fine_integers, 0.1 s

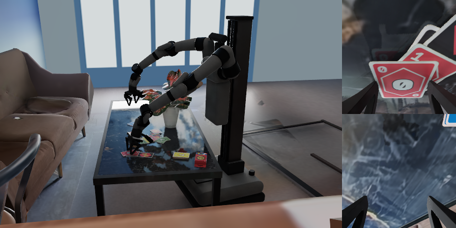R 430 -436 113, 3 -9 -100, 85 53 -2, 66. L 584 116 17, 38 6 -92, -9 100 2, 54. Camera 924 1693 820, -33 -88 -34, -94 35 0
43025,-43626,11270,14843,26882,-974,6641,58394,11560,1684,-1203,27469,594,5352

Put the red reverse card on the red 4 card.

43027,-43634,11270,14853,26876,-980,6800,58406,11584,2226,-1202,27470,595,4846
